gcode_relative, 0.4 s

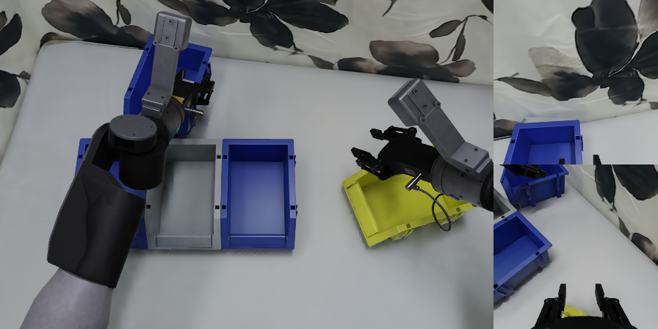R 469 -127 146, 55 50 -67, 69 -72 3, 38. L 610 158 113, 79 -19 -59, -26 -97 -3, 37. Camera 147 63 850, 38 0 -93, 1 -100 0

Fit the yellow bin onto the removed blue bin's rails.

T1 G91 G1 X-5.7 Y-123.3 Z-24.2 A0.2 B4.1 C-19.7 S38.0
T2 G91 G1 X0.0 Y0.0 Z0.0 A0.0 B0.0 C0.0 S37.7
